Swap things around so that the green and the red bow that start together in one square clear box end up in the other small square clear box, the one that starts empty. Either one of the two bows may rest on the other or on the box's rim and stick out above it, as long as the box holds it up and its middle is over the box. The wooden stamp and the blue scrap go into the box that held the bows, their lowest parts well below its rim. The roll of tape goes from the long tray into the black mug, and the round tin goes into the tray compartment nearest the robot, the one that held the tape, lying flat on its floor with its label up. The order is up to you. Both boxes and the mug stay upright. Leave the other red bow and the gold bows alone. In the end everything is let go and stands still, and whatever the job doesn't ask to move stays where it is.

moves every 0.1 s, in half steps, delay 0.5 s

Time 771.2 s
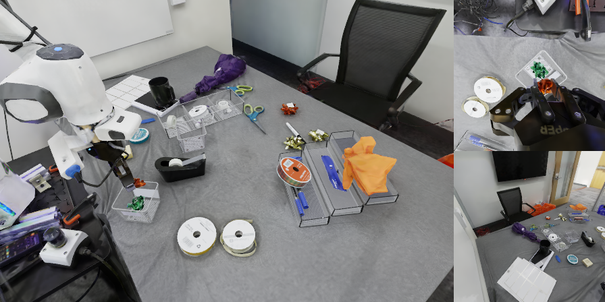C543 R430632361502600499441501581031e352480361

R512530506
R510526504
R510522504
R510518504
R512518504502496502530
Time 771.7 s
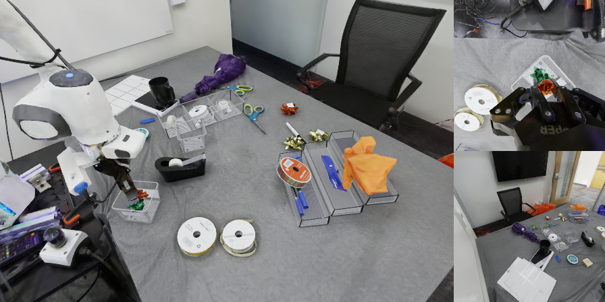C543 R429643361501600499442501582031e365484364

R512516502502496502530
R510516502502496502527
R510514500502496502518
R508510498500498502509
R506504498
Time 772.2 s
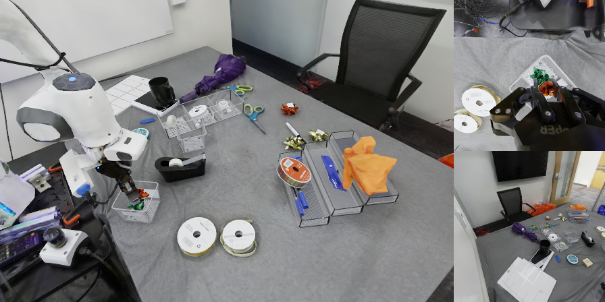C543 R429645361501600499442501582033e368485365

R500492500
R496482500
R492452502
R488422504500502500500
R473394537502508500500
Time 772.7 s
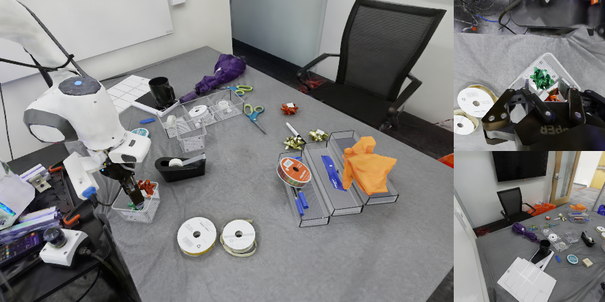C543 R430647362500600500441500581061e370486366

R456374571502514500500
R438398595502514500500
R424430600500514500500
R418460596500512500500
R428480568498510502500
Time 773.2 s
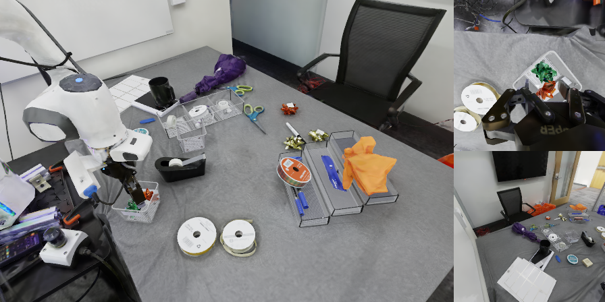C543 R432643361500600499440501580061e368485365

R432488564498510502511
R434490568498510502511
R432490578498512502508
R440490567498510502500
R440490569498512502500
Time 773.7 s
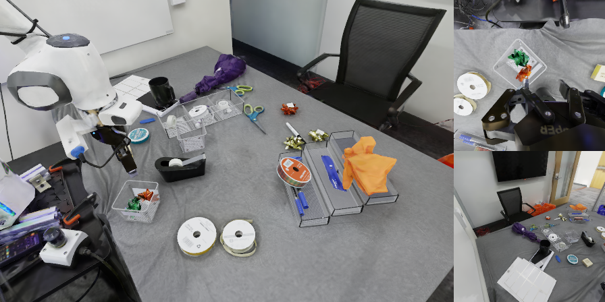C543 R426630377501600501445499584061e349480363

R438490571500512502500
R434490578500514502500
R441490563500512500500
R440490565498512500500
R438492567498512500500
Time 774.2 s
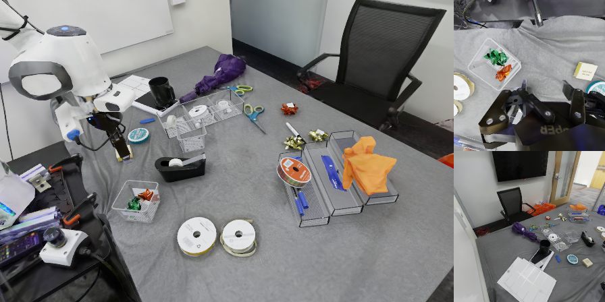C543 R419630391500600500447500585071e346479365

R438494571498514500500
R445494559500512500500
R453504549500512500500
R463512537500512500500
R469520531498512500500
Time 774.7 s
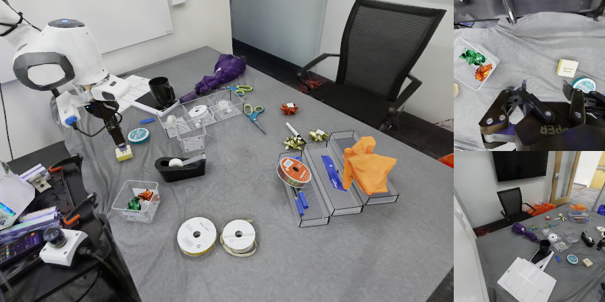C543 R411631406500600500451500587071e344479368

R473522527498510500500
R475522525498510500500
R481518522500508500500
R484514520498508500500
R486512518498508500500
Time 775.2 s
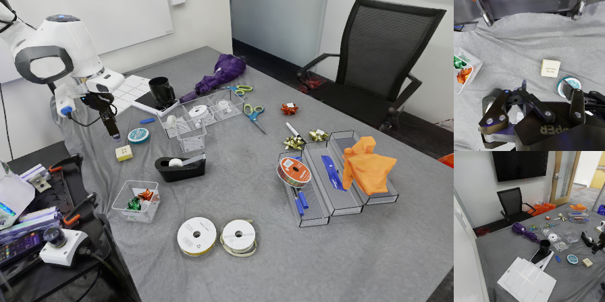C543 R405631415500600501454500589071e344479370

R486510520498508500500
R486510518498506498500
R488506514
R488504508
R492500504
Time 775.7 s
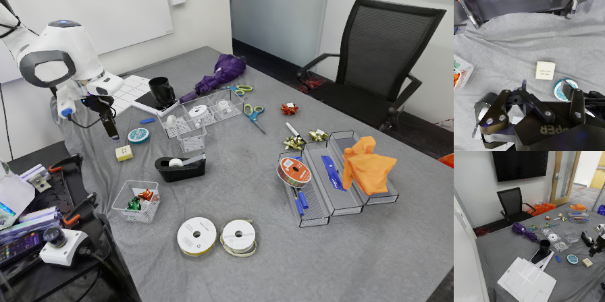C543 R402635419499600501456499590071e348480373

R492498502
R492498502
R492498502
R494498500
R496498498
